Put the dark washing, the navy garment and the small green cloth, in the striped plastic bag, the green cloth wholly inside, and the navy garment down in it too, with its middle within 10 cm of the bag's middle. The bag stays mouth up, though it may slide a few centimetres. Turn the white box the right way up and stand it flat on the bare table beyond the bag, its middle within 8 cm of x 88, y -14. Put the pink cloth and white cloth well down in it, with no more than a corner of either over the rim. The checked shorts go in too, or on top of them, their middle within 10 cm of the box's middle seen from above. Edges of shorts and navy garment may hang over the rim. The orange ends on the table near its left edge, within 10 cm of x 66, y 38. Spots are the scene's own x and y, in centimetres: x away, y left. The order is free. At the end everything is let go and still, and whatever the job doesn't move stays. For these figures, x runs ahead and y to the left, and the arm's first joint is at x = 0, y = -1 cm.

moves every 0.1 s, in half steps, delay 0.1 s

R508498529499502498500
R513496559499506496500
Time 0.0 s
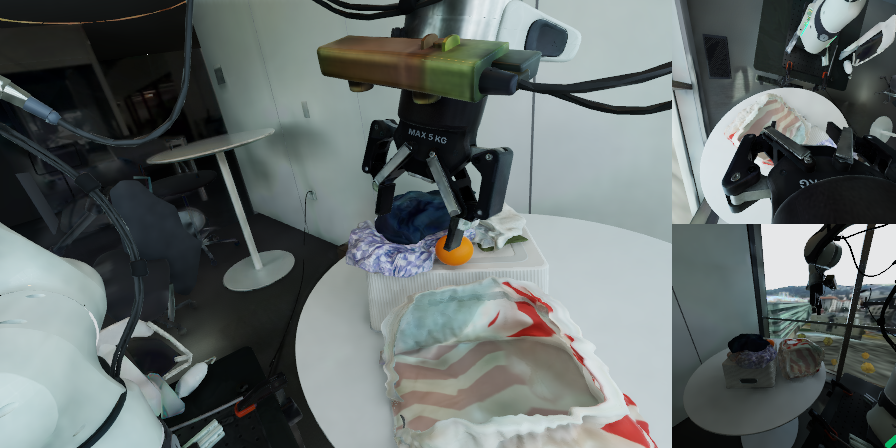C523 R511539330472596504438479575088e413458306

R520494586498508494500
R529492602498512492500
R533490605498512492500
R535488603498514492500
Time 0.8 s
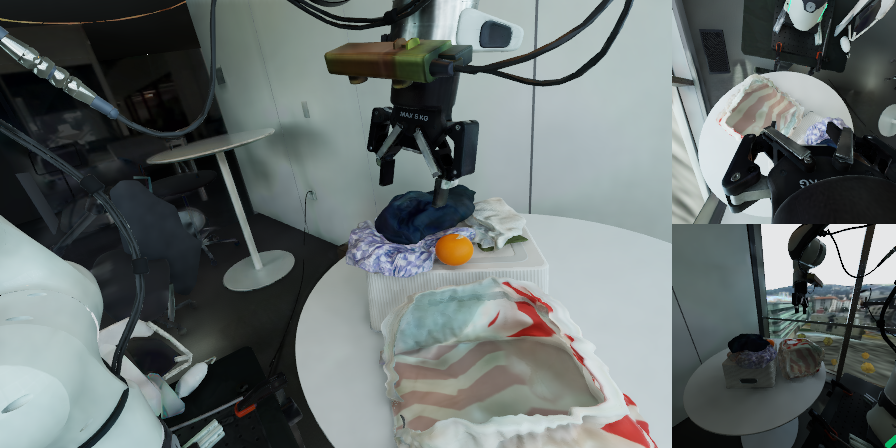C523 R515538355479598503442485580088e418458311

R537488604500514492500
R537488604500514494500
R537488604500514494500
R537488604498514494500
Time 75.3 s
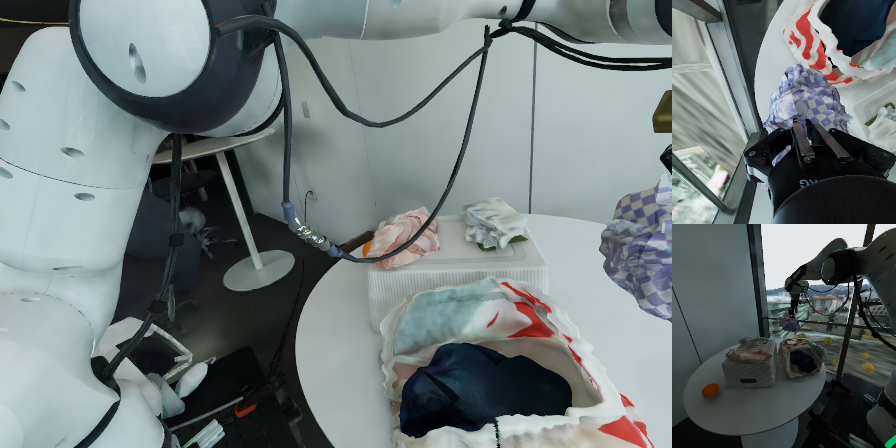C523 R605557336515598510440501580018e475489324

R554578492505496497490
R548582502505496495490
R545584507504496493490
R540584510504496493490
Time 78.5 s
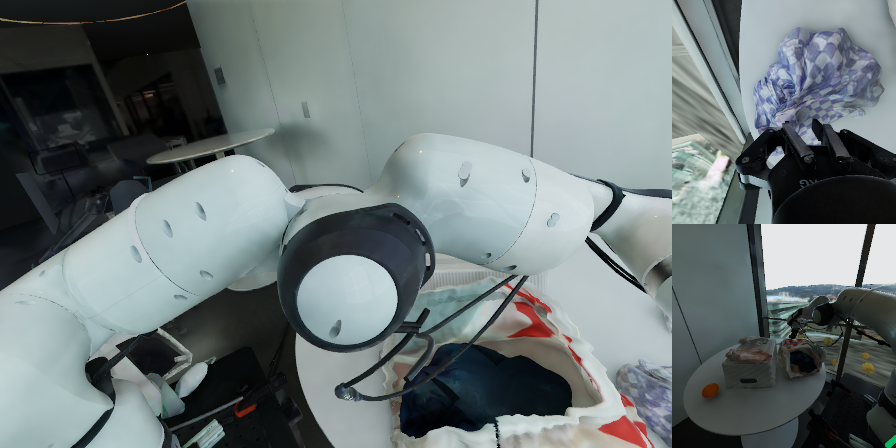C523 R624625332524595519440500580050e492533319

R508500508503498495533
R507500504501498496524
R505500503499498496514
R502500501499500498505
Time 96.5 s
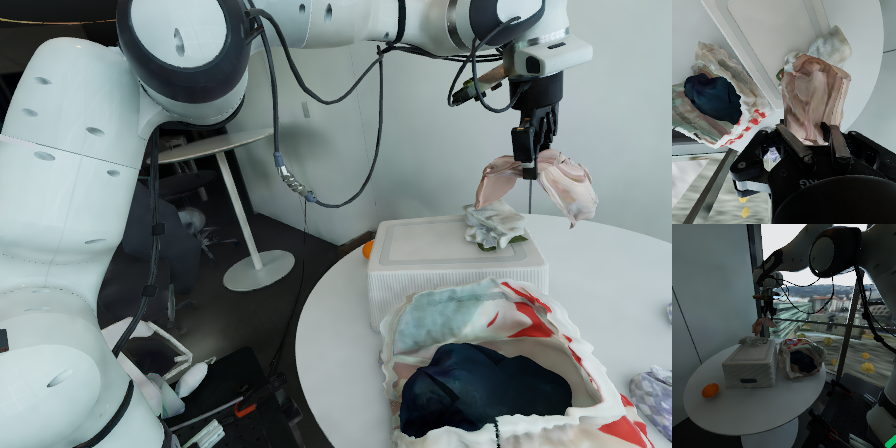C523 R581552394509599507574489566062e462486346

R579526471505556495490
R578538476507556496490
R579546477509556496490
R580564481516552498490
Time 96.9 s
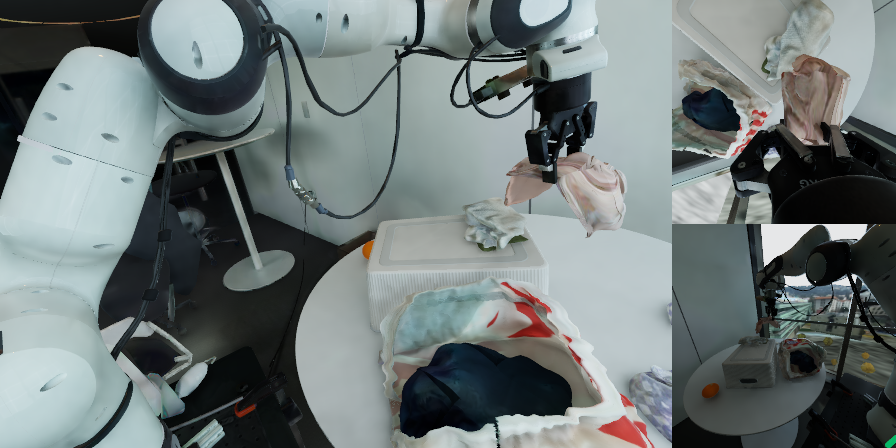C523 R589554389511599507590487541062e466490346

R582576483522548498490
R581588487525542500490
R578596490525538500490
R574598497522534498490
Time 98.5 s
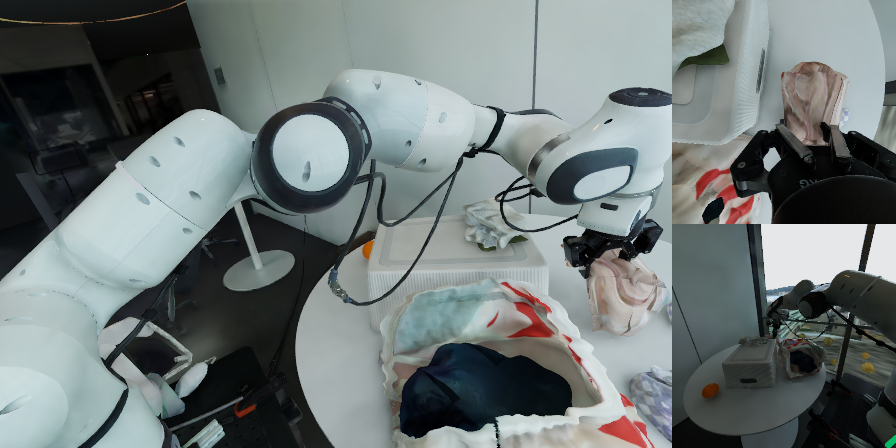C523 R608606385514596526599489490062e483518344

R529574499505500495490
R527556499504500493490
R527548499504500493490
R523540500505500495490
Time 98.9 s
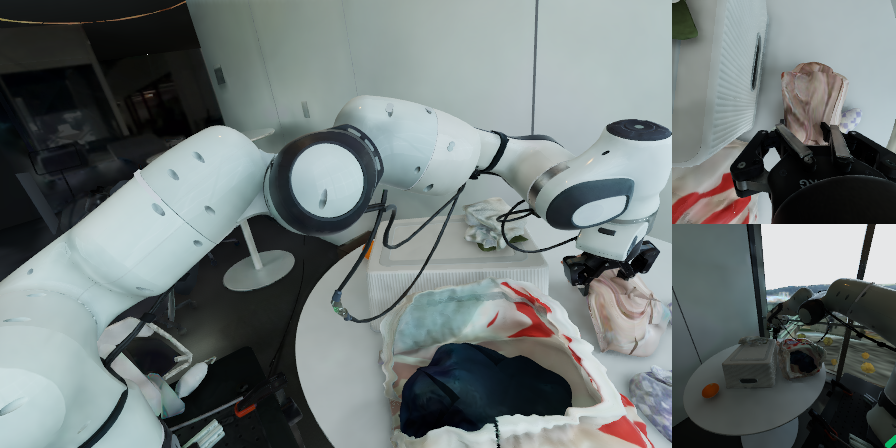C523 R609616385514596526599488489062e485525344

R523538500505498495490
R522536498505500495490
R522536496505500495490
R520534497505500495490
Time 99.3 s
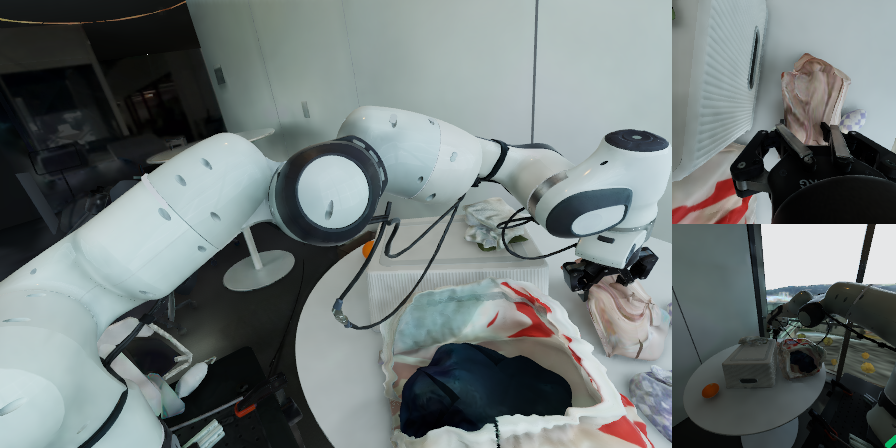C523 R609619385514596525599488489062e486527344

R520534497505500495490
R520534499505500495490
R520530497505500495526
R520524497505500495526
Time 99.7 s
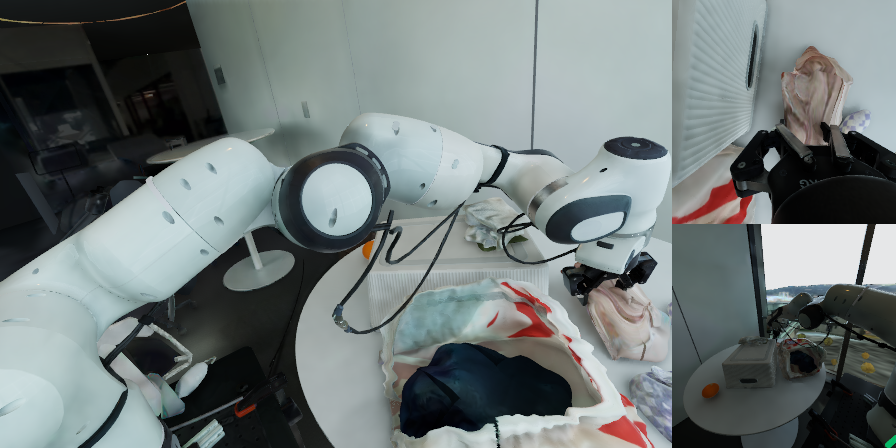C523 R609622386514596525599488489062e486529344

R519520495505500495526
R519516495505500495520
R517516495505500495510
R517518495505500495500
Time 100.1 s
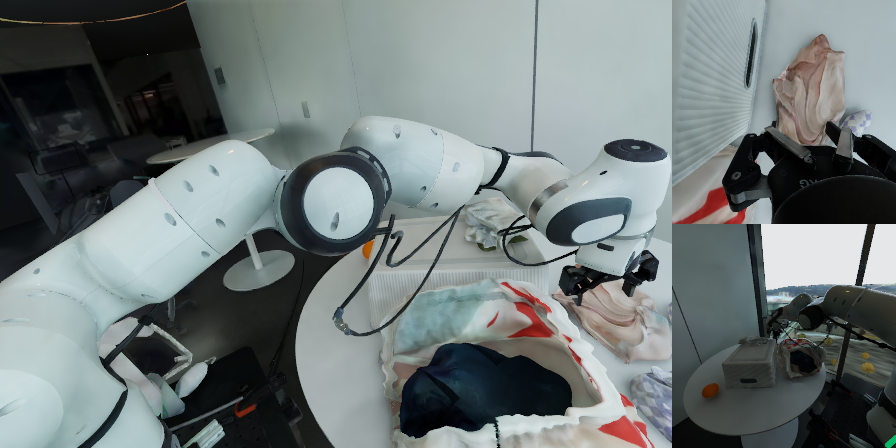C523 R610622386515596526599488489087e486530344

R514518496
R510514497
R506506500
hold
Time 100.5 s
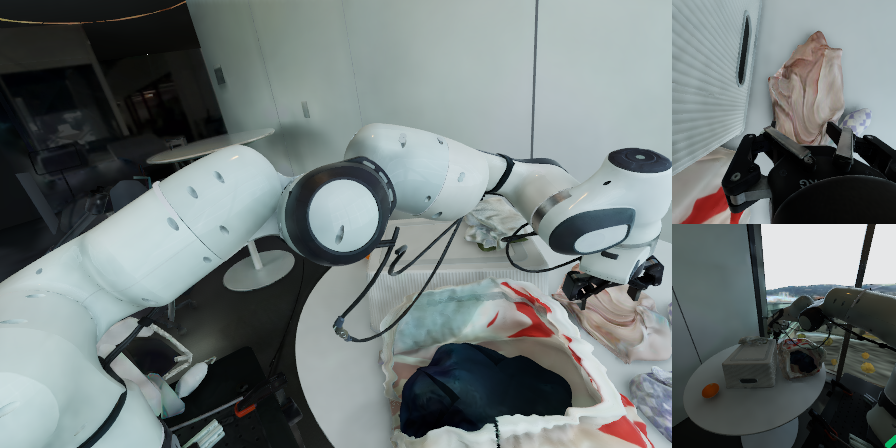C523 R611625385516595527598486488088e487532343

R499496504
R499496502
hold
R496500499
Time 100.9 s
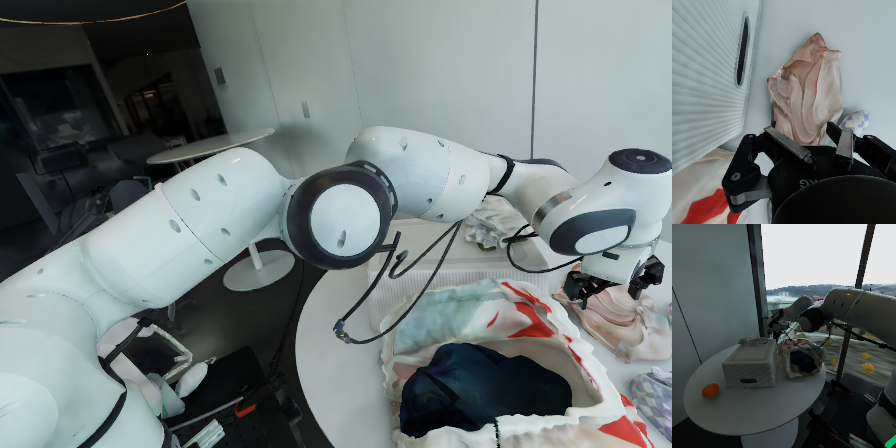C523 R612624385517595528598486489088e487533342

R496500499
R496500499
R496500499
R496500499
R496500499
R496500499
R496500499
R496500499
R496500499
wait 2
R498496499
R499496498
R499496498
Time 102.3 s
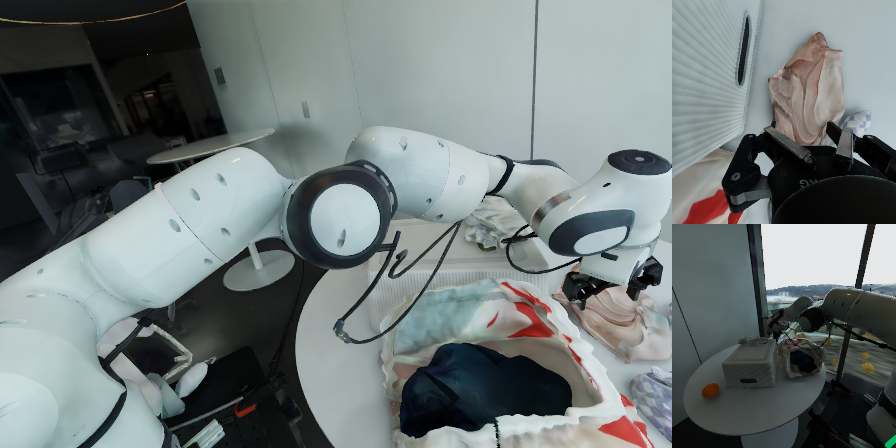C523 R611625385516595528598486489088e487533342

hold
hold
hold
hold
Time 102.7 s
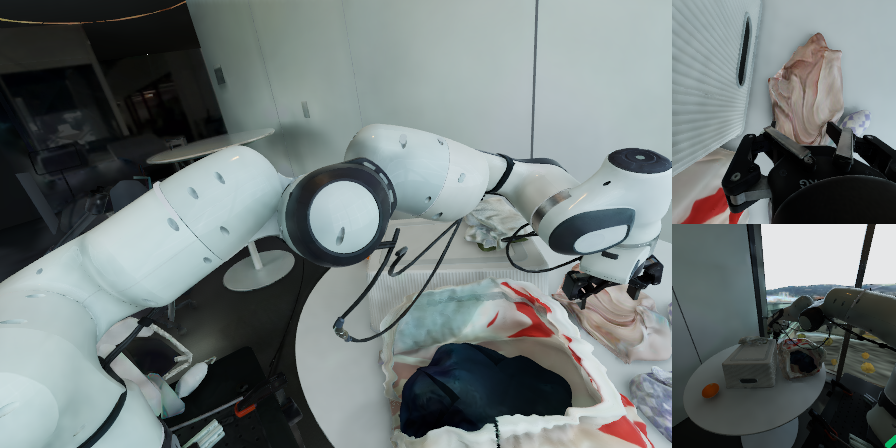C523 R611624385516595528598486489088e487532343

R498456501
R494412502
R490370503
R482348503
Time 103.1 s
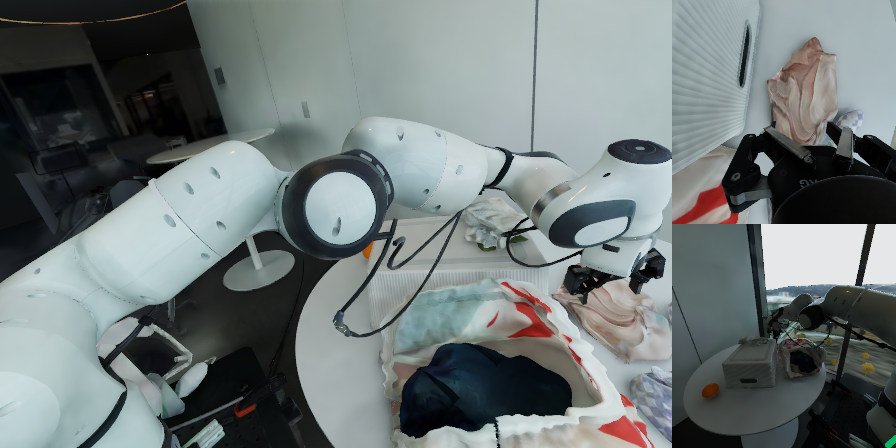C523 R612619385518594527598484489088e486529343

R473344499
R470350495500500506500
R465358499498502507500
R462366504496502507500
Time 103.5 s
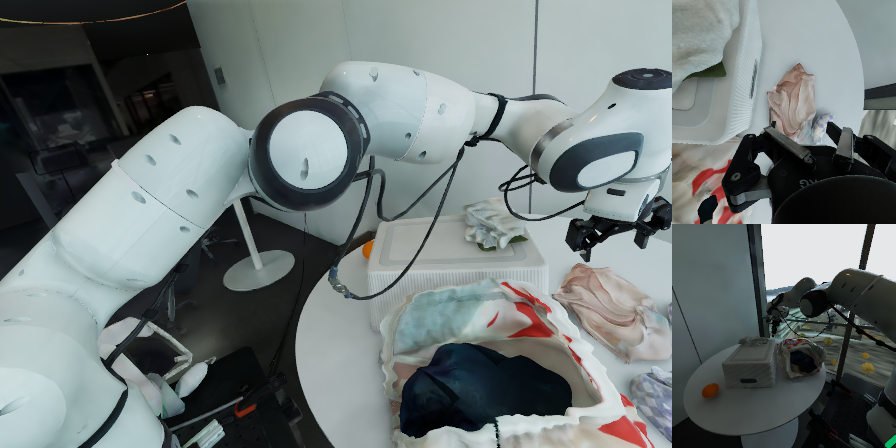C523 R612594387519594530598483490088e482515343

R448380524492506508500
R438390541488508509500
R432418555486510510500
R431442561484512508500
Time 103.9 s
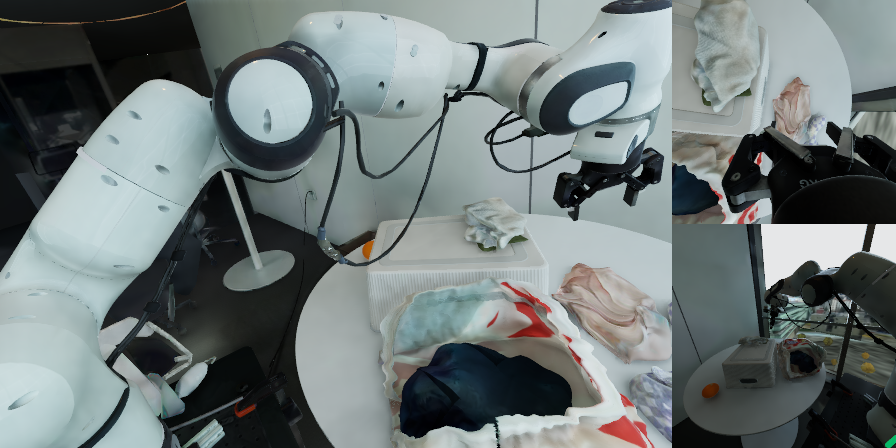C523 R606574392518594530598485490088e477504345

R435462558484514508500
R438474555483514506500
R441478552483514506500
R441476552483514506500
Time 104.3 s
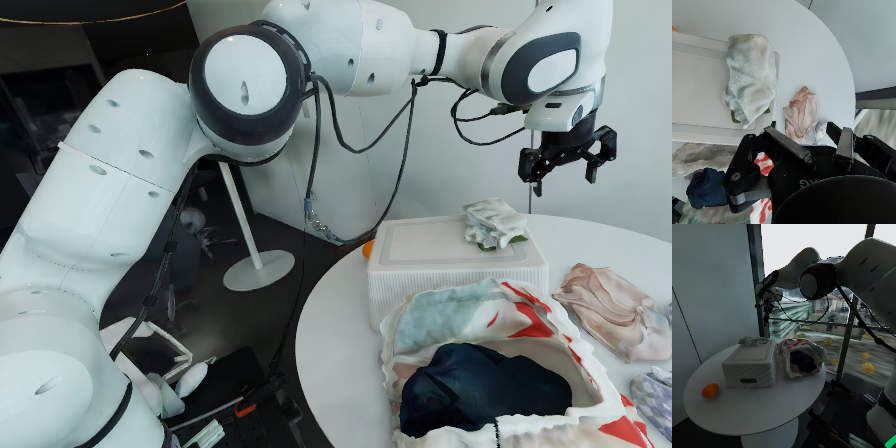C523 R596567404516596525598487487088e471498350

R442474554483514506500
R442472556485514506500
R446470555485514504500
R465478534486512504500
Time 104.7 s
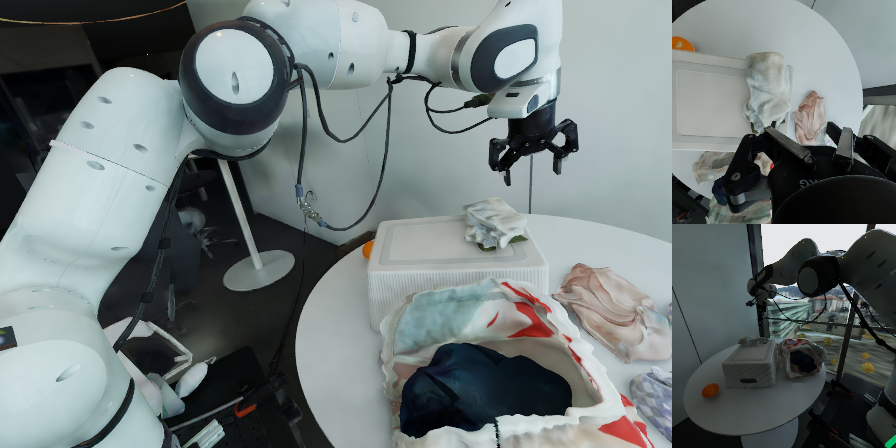C523 R587563415514597520598489483088e467496354

R471478530486510502500
R478480526486510502500
R480480528488510501500
R482480527487510499500
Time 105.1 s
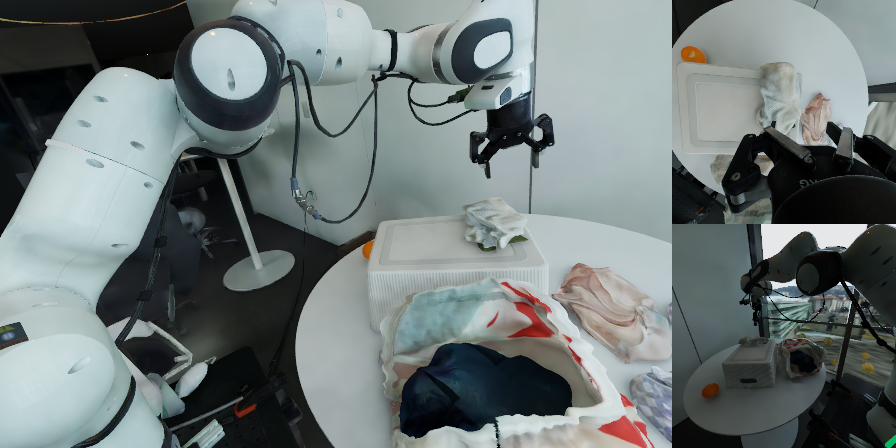C523 R580560421512598517598491481088e464496357

R488484524487510499500
R492488519487510499500
R497492513489508499500
R503494512489508497500
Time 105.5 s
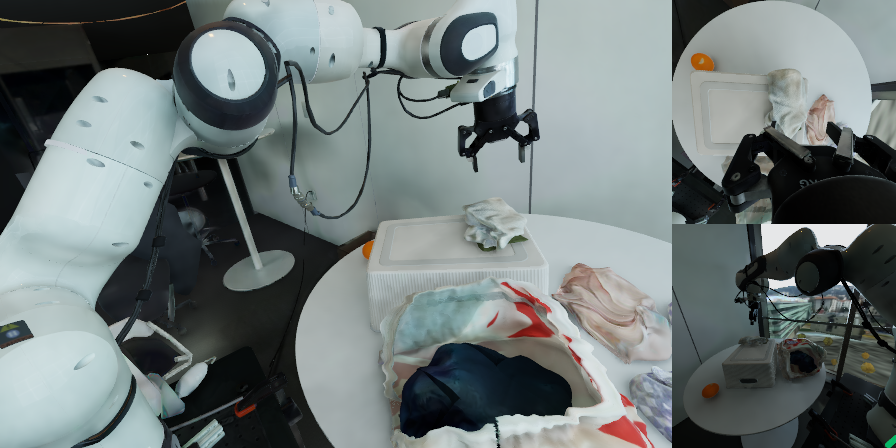C523 R576558425511598515598492479088e463496358

R504498509489508497500
R505498511489508497500
R503498512489508497500
R506500509489506497500
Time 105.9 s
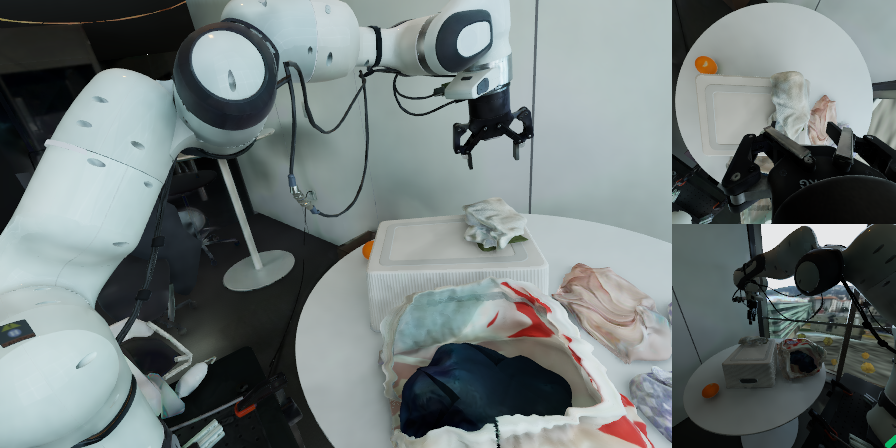C523 R574556427511598514597493478088e462496359

R511502503489506497500
R515502500489506497500
R516504498488506495500
R516504498490506494500
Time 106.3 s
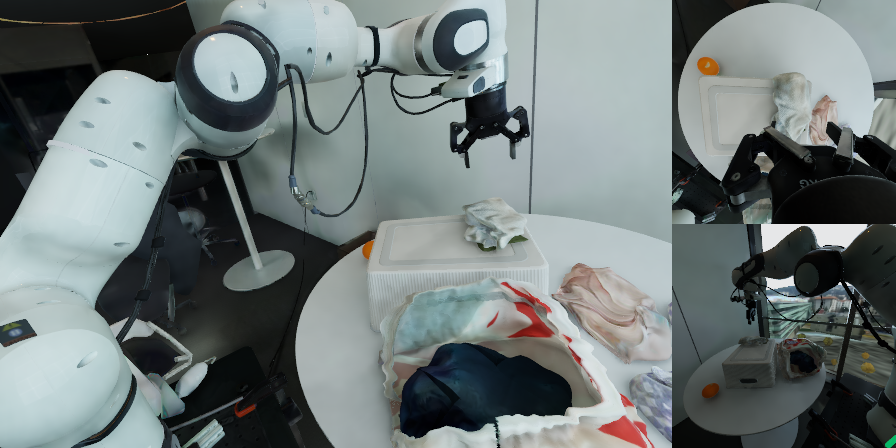C523 R573556429510599513597493478088e462496359

R516504498491506496500
R515500502493504496500
R515490509497502495500
R513480511
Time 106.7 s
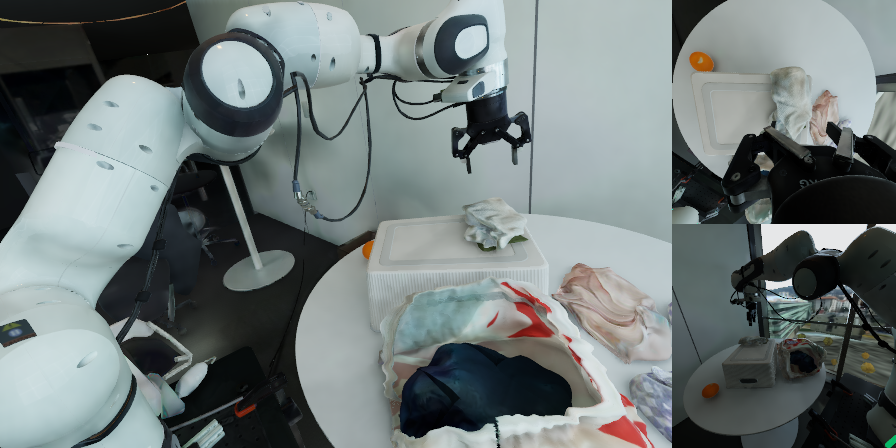C523 R574559427511599508597492476088e463499360

R508476508
R503478505
R501486502
R498496501
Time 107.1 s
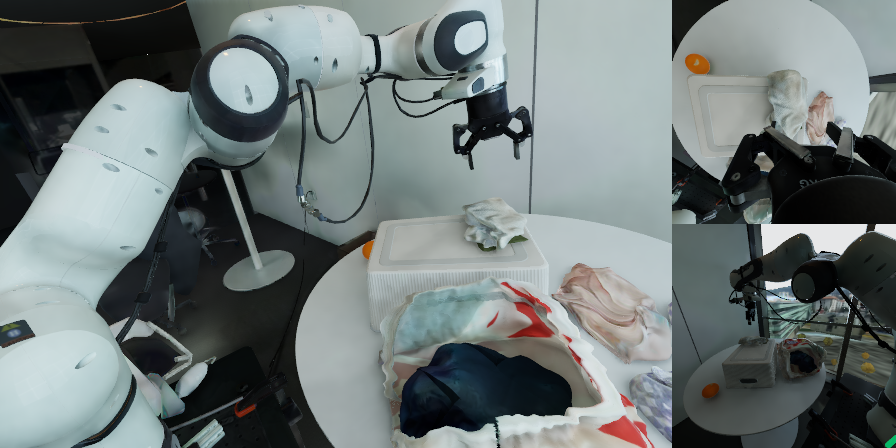C523 R576557428513599508596489476088e464500360

hold
R496504501
R496504501
R496504501
R496504501
R496504501
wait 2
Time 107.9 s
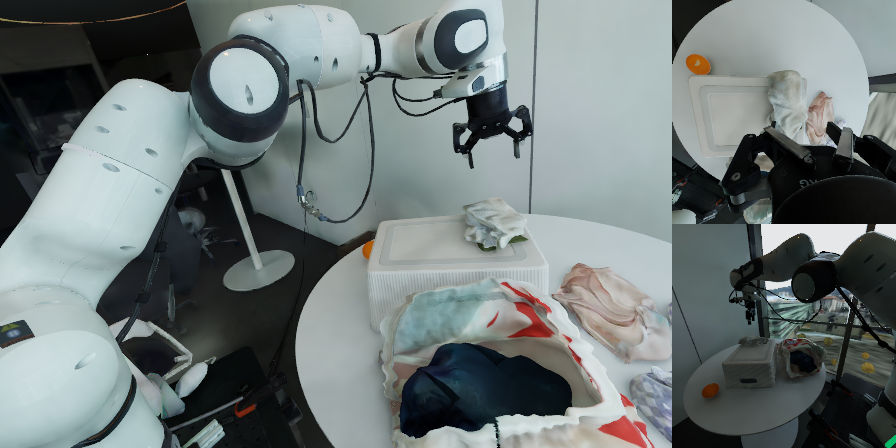C523 R576557428513599508597489476088e464500360

hold
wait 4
R501526504
R502556508499498502500
R503582510497498505500
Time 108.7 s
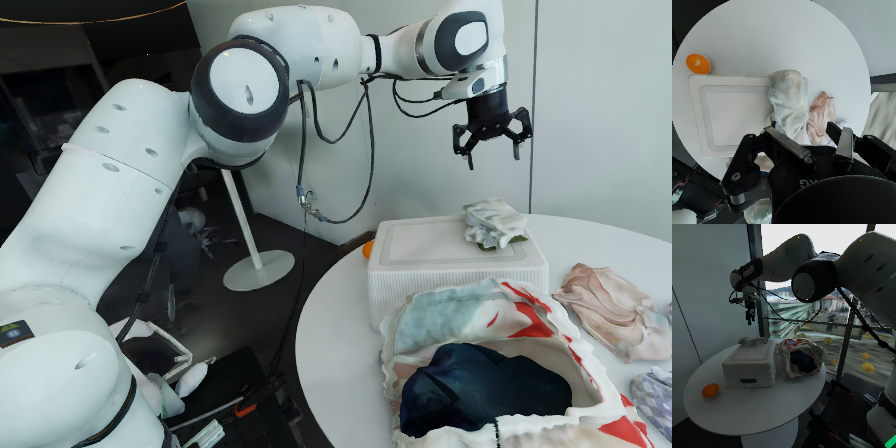C523 R575558428512599508597490476088e464501361

R507598513
R514606513497496503500
R516608514
R516606512
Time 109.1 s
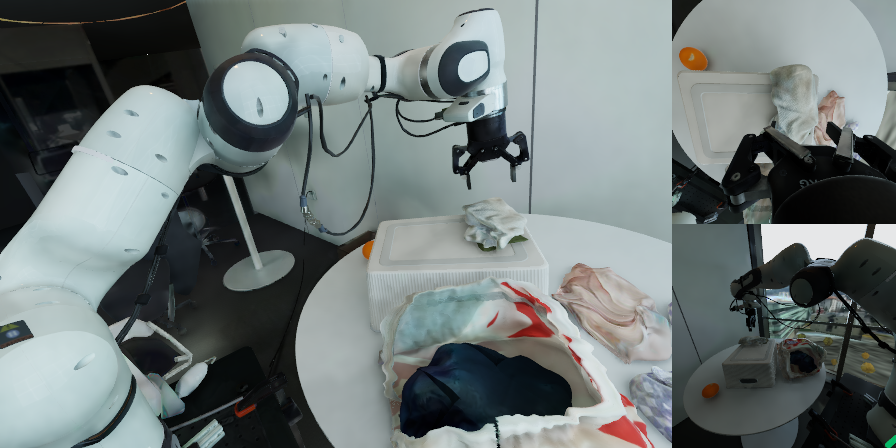C523 R574571429508599506597493477088e465504362

R516600512
R513590511
R509570512
R509558510
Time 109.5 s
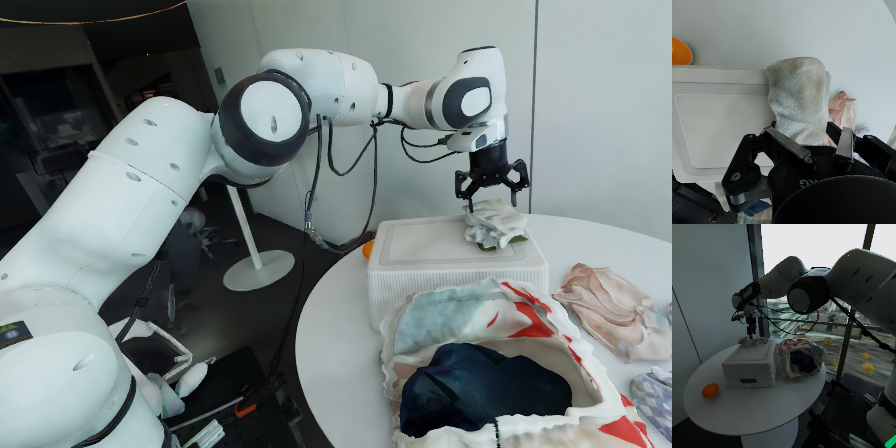C523 R575586429508600505597493477088e467509364

R509548510
R508542508
R506536509
R506532509
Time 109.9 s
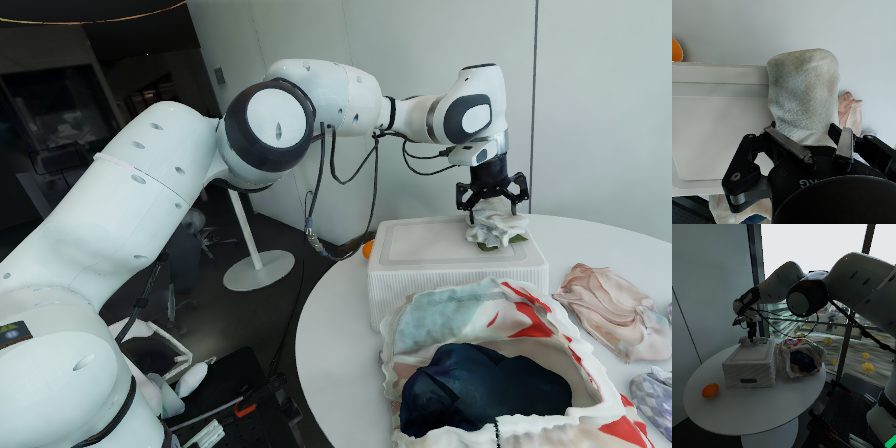C523 R575592429508600505597493477088e467511365

R506528509
R506528509
R506526509
R506526509
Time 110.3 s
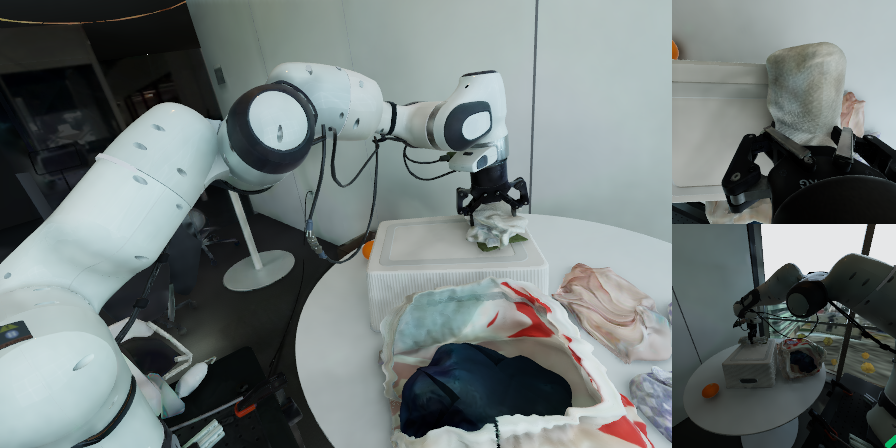C523 R575595429508600505597493477088e467512365

R506530509
R506528509
R504526509502498499460
R504524509502498499460
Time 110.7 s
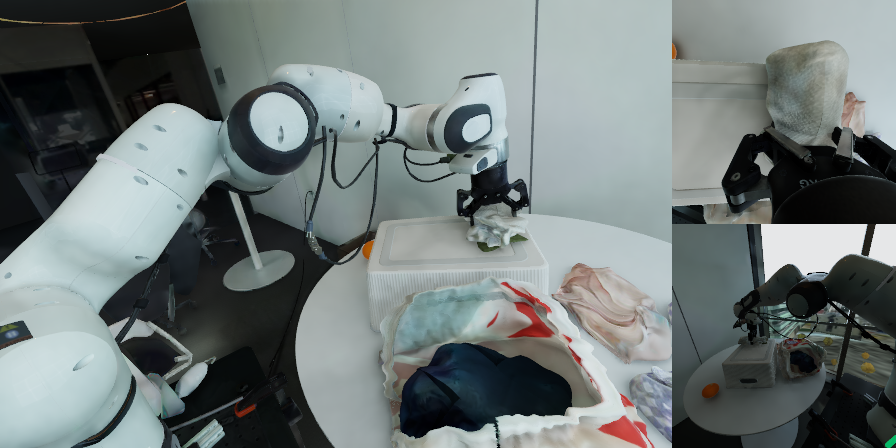C523 R575596430508599505597493477087e467512365

R504524507502498499460
R499528504501498502460
R497534503499498504460
R496536501499498504460
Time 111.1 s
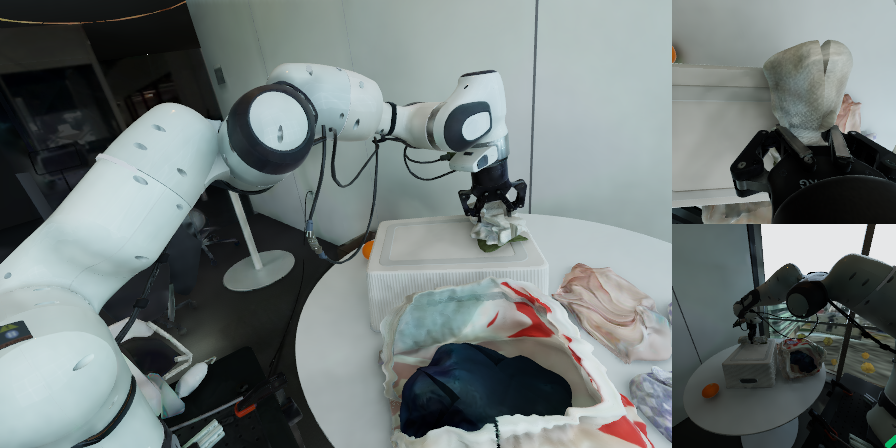C523 R576595430510599506597492477061e467512365

R496536501499498504460
R496536501499498504460
R496536501
R496536501
R496536501
R496536501
R496536501
R496536501
R496536501
R496536501
R496536501
R496536501
R496536501
R496536501
R496536501
R496536501
R496536501
R496536501
R496536501
R496536501
R496536501
R496536501
R496536501
R496536501
R496536501
R496536501
R496536501
R496520501
R496504501
R496488501
R496472501
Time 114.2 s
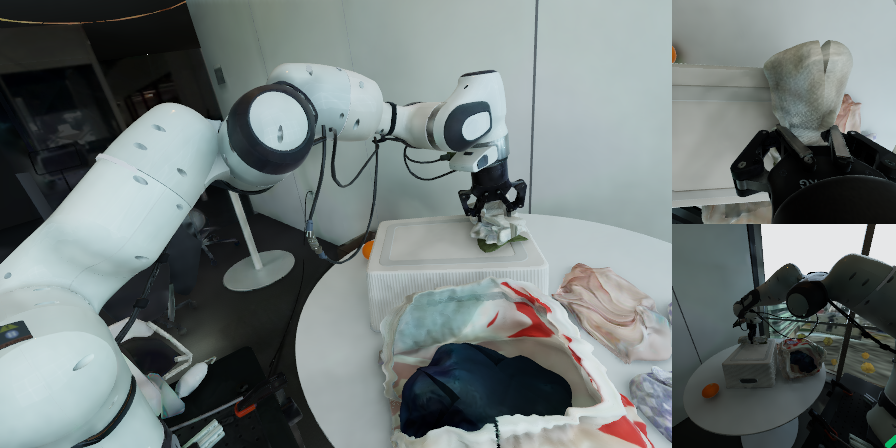C523 R576594430510599506597492477061e467512365

R494434502
R496400499
R467382486495496505490
R441378470492492510490
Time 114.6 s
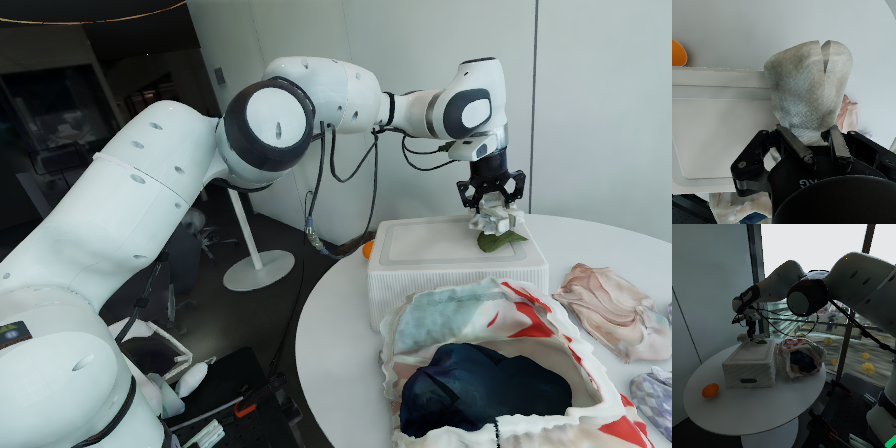C523 R575587431508599507597493478061e467510364

R433408464488490511490
R435440463488490509490
R446468467489492507490
R457486470489494505490
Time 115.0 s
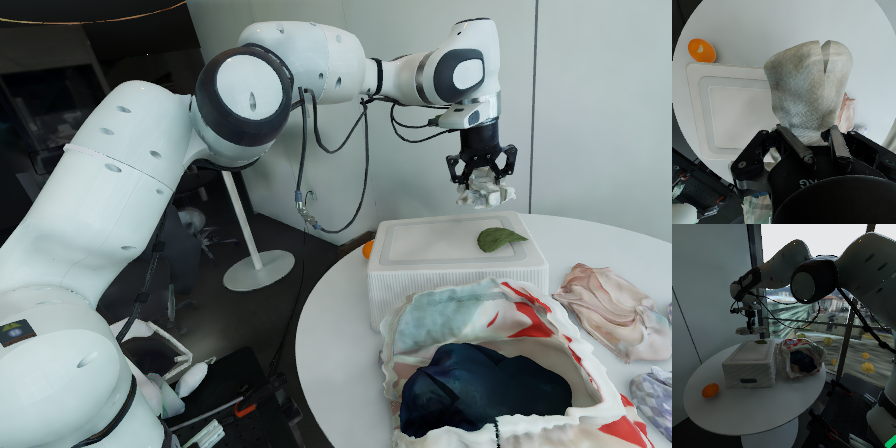C523 R568572429504600506598497482061e463501362

R465492470491496504490
R472492472491496504490
R475488474492496502490
R477486475492496502490
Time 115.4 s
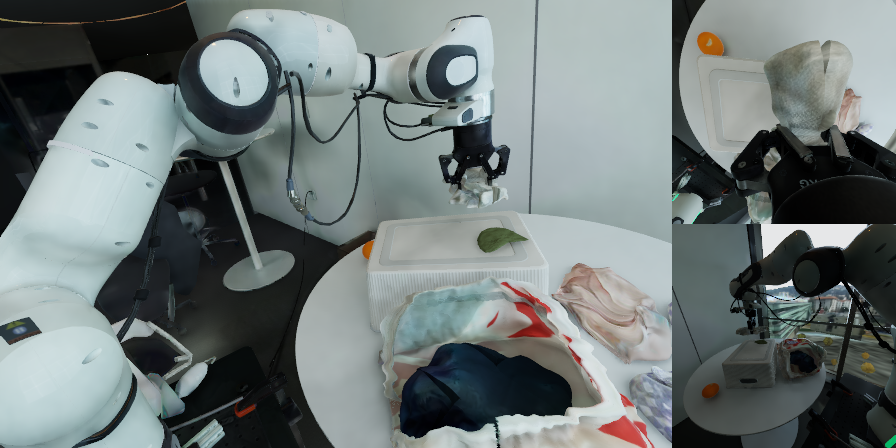C523 R564571427501600504599499484061e460497361

R477484477492496502490
R480486478492496502490
R487488481492498502490
R491492482494498500490
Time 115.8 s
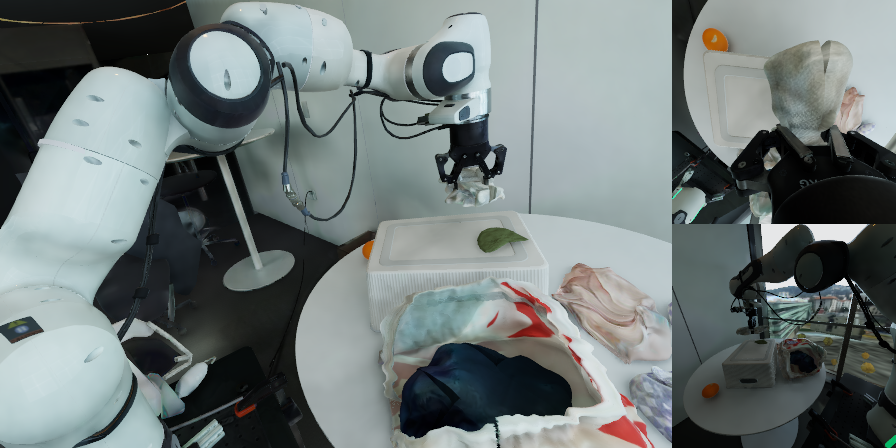C523 R561570426500600503599501485060e459494361

R496494485494498500490
R496494485494498500490
R496494486493498498490
R497494488
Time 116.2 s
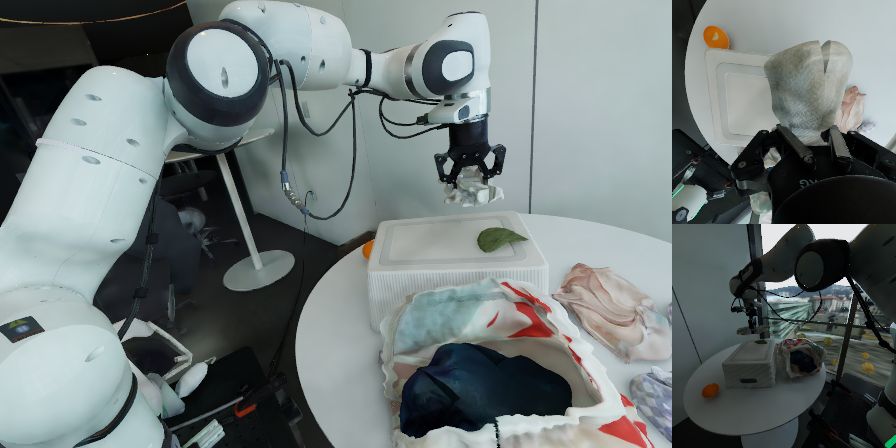C523 R561570425499600502599501485060e458494361

R496496493
R497496497
hold
hold
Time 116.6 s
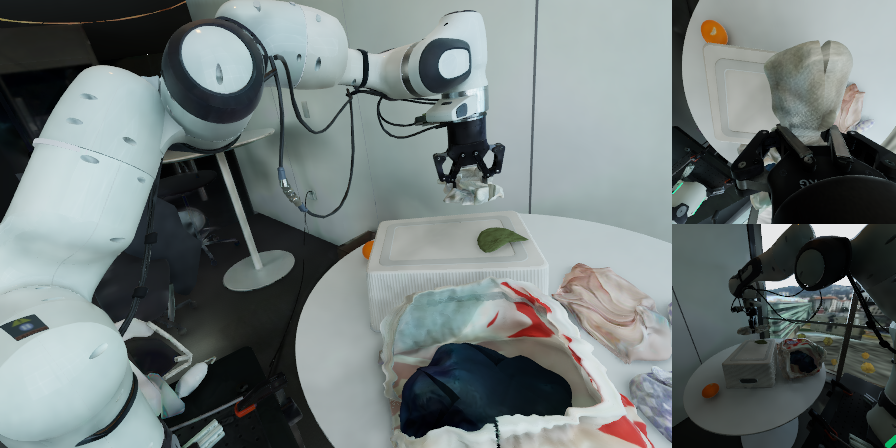C523 R560569424500600500599500486060e457493361

hold
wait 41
R474504488500498500490
R446508477500496500490
R421510465500492500490
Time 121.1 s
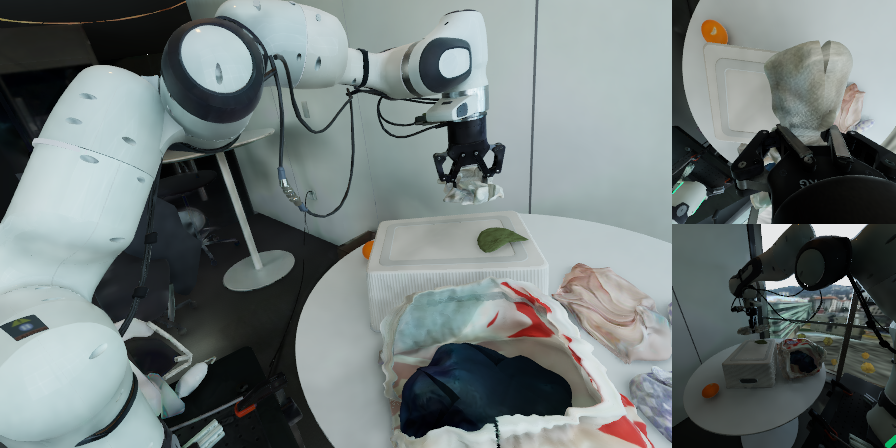C523 R560569423500600499599500486060e456492361

R398506458502490499490
R384504452502490501490
R380502444504490501490
R379506439504488501490
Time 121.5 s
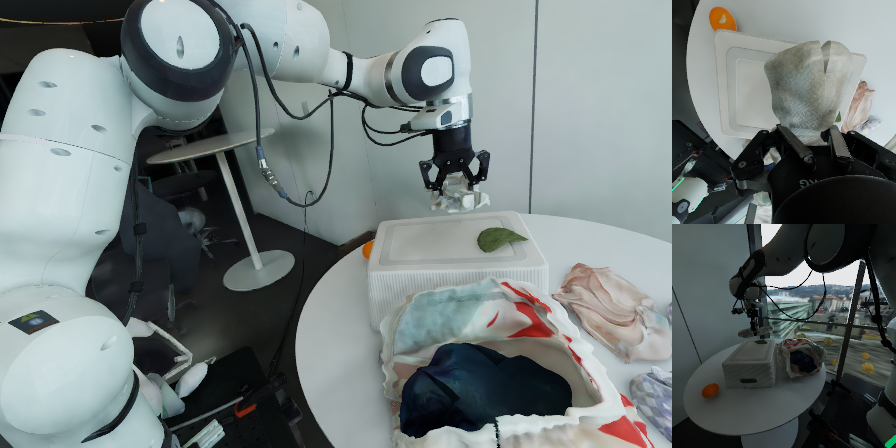C523 R550571420500600498599500489060e449484358

R378508437504488501490
R378510437504488501490
R378512437504490501490
R379512439504490501490
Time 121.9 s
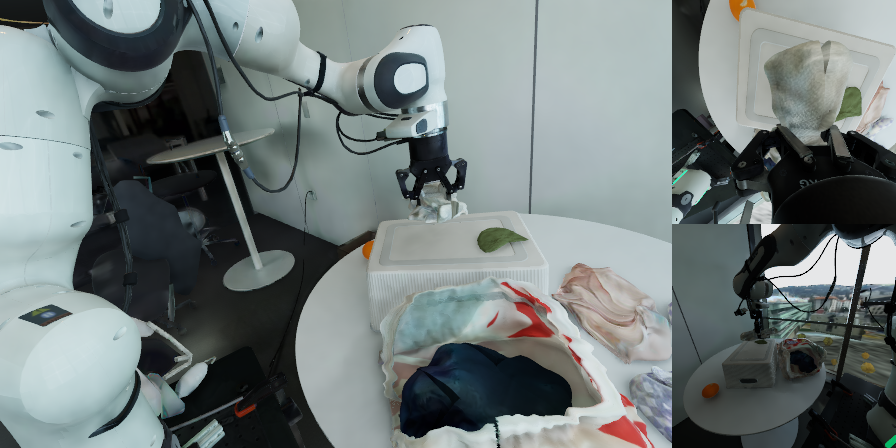C523 R536572414500600498600500495060e440473350

R381512438504492499490
R381512440506492498490
R380512442506494498490
R380512444506494500490
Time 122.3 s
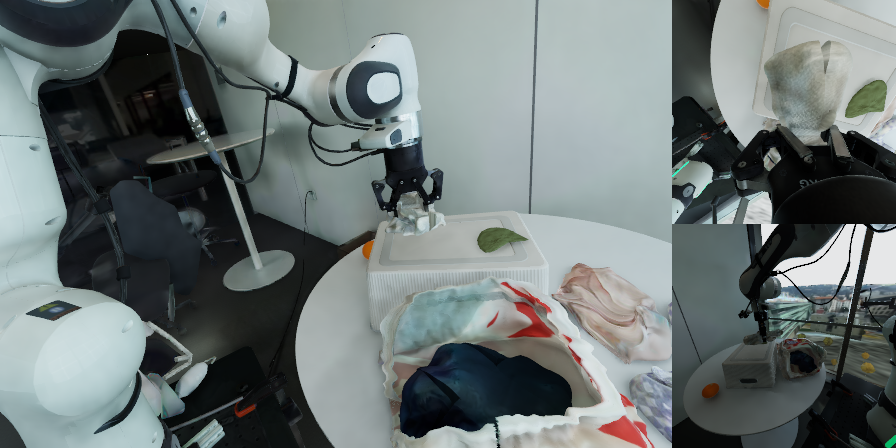C523 R523573408500600497600500501060e433466340

R380512444506494500490
R381512446506494500490
R379514449506494500490
R377514449508494500490
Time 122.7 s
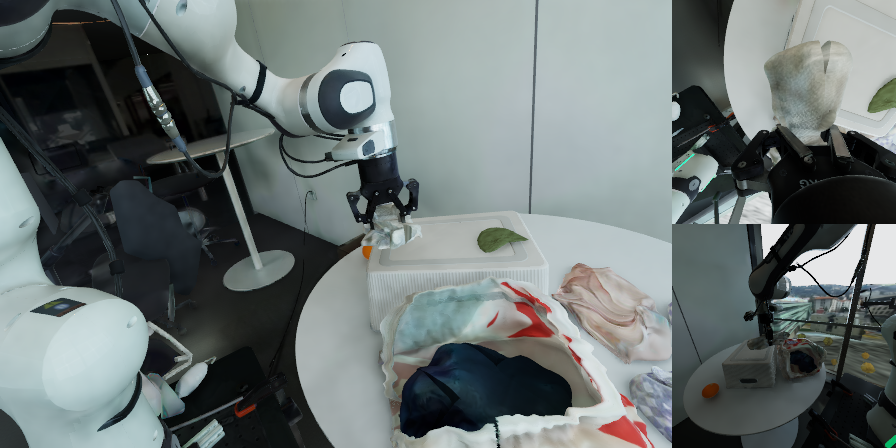C523 R509574401500600497600500506060e427461328

R378516451508494500490
R380516451508494500490
R382524450509494502490
R384532452509492502490
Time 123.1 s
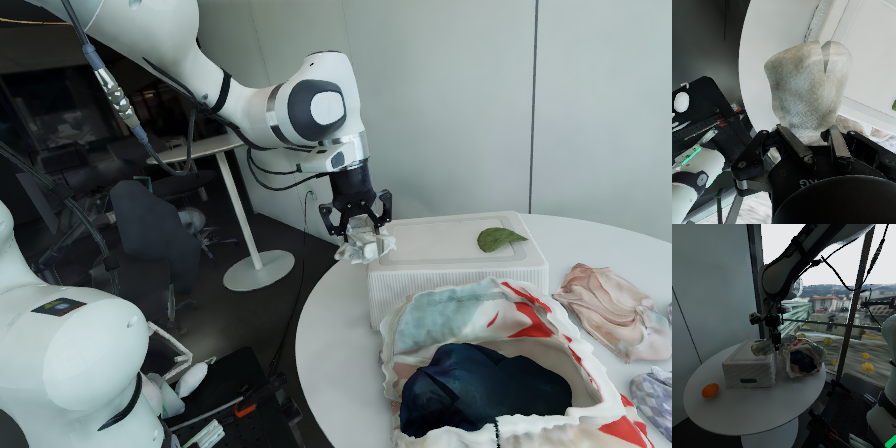C523 R495575395501600497599500510060e423459316

R388538452506492500490
R402558457506494500490
R416574464506498500490
R429586467506500500490
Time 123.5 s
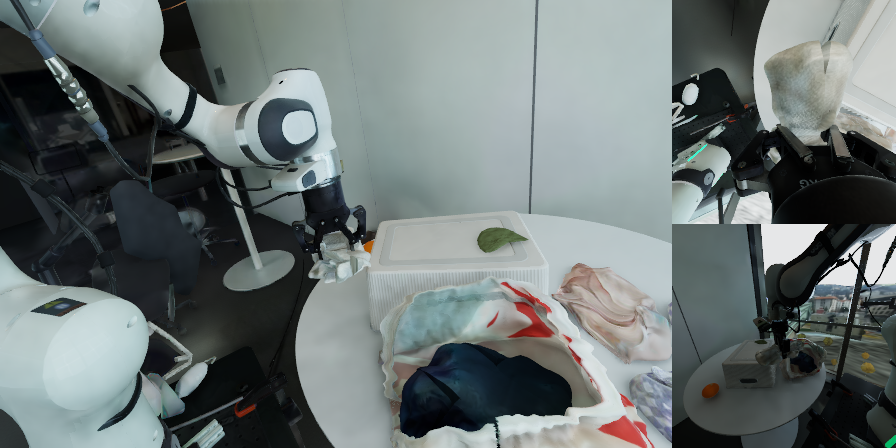C523 R482580390500600497599500515060e419459307

R449598472
R463604479
R477610483
R484616488
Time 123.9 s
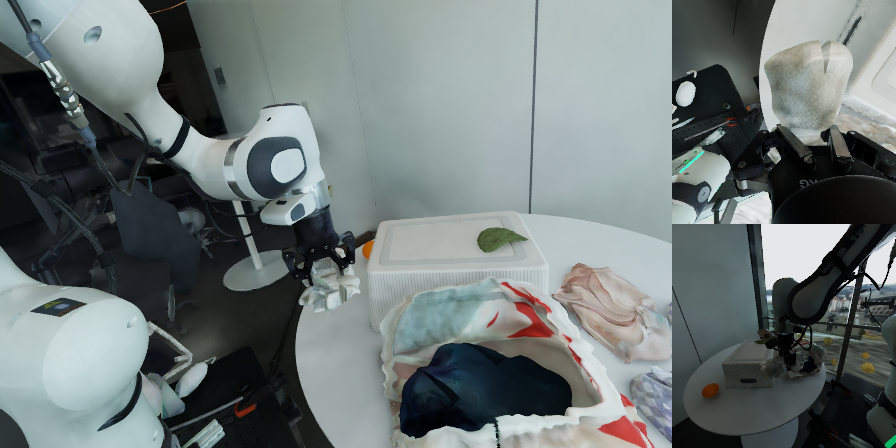C523 R476592388501600499599500517060e419459309

R489618488
R489620490
R490618492
R490612492
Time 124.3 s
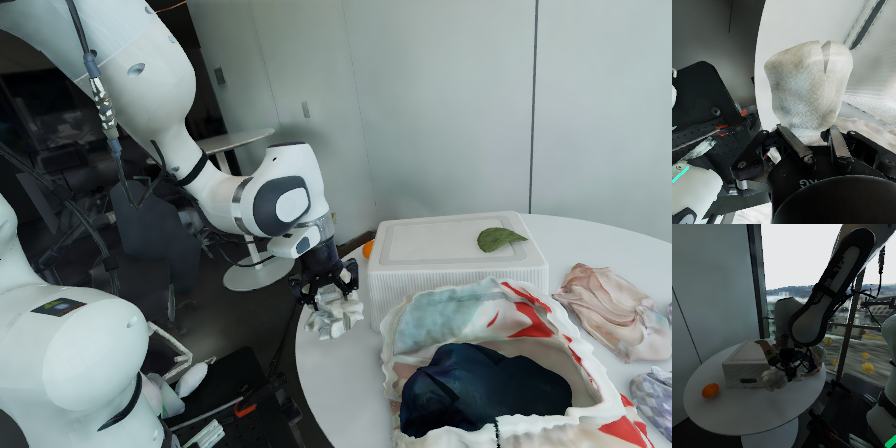C523 R476607387501600500599499516060e423460322

R490602492
R492586492
R494572493
R498556494
